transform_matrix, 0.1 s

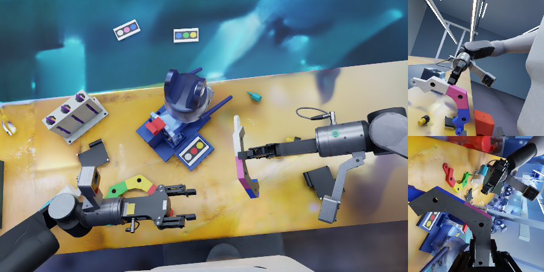R 268 -74 215, 3 93 -36, -8 36 93, 22. L 184 54 187, -2 -100 10, -92 5 38, 49. Camera 151 -13 854, 25 3 -97, -9 -99 -6
right matrix: -0.996 -0.081 0.034 0.268 0.002 0.364 0.931 -0.074 -0.088 0.928 -0.362 0.215; gripper: 0.022
left matrix: 0.388 -0.922 -0.017 0.184 0.083 0.053 -0.995 0.054 0.918 0.385 0.097 0.187; gripper: 0.049

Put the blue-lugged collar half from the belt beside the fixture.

right matrix: -0.997 -0.073 0.023 0.257 0.001 0.293 0.956 -0.060 -0.076 0.953 -0.292 0.219; gripper: 0.000
left matrix: 0.390 -0.921 -0.017 0.184 0.083 0.053 -0.995 0.054 0.917 0.387 0.097 0.187
